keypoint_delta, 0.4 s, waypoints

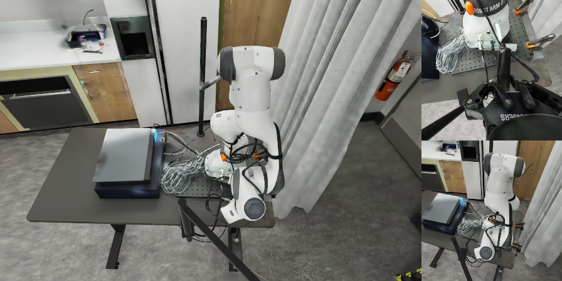R 113 1027 492, -8 87 49, 96 19 -18, 41. Camera 1155, 0 77 64, 100 0 0

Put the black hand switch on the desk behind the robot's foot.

R530562476528500500450485518
